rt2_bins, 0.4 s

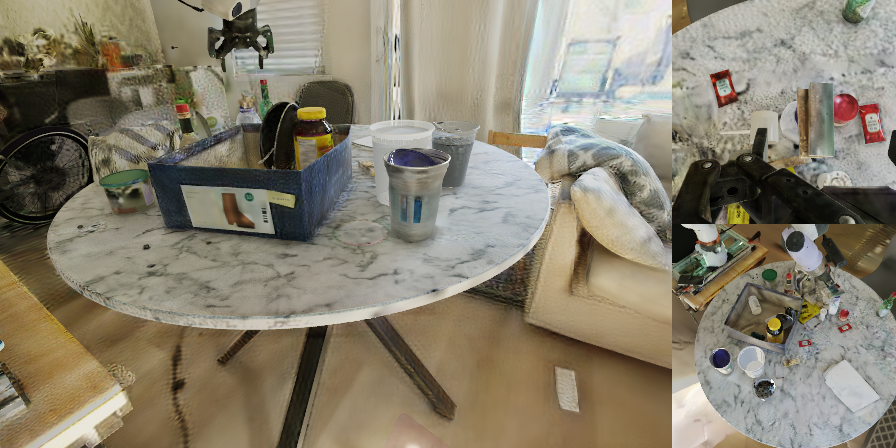R 724 137 228, 28 50 -82, 87 -50 0, 88. Camera 92 -646 280, 69 56 -46, 61 -79 -5

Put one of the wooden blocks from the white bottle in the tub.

0 128 128 127 128 129 129 0
